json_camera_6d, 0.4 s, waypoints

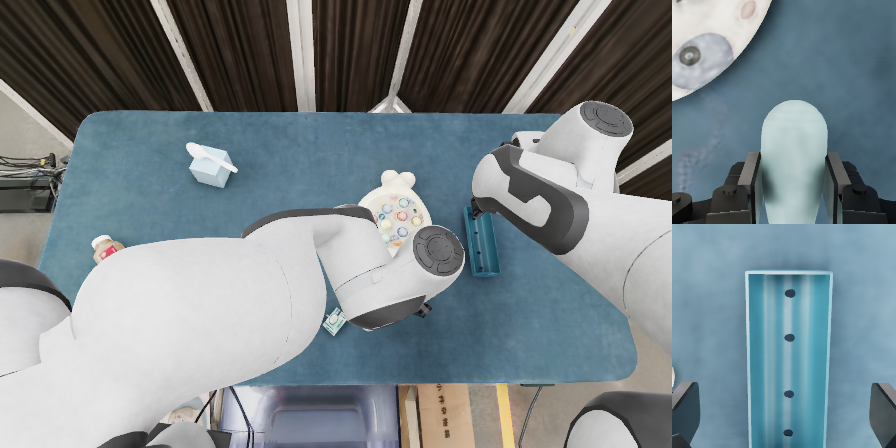R 348 -23 785, -3 36 93, 100 1 3, 79. L 124 151 766, -2 36 93, 70 67 -24, 28. Camera 852, 2 -35 -93
{"right": {"position": [0.348, -0.023, 0.785], "rotation": [-0.001, -0.933, 0.359, 1.000, 0.009, 0.026], "gripper": 0.079}, "left": {"position": [0.124, 0.151, 0.766], "rotation": [0.709, -0.653, 0.265, 0.705, 0.666, -0.244], "gripper": 0.028}}

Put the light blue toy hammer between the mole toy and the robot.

{"right": {"position": [0.348, -0.023, 0.785], "rotation": [-0.001, -0.933, 0.359, 1.000, 0.009, 0.027], "gripper": 0.079}, "left": {"position": [0.126, 0.153, 0.773], "rotation": [0.707, -0.655, 0.268, 0.707, 0.664, -0.243], "gripper": 0.010}}
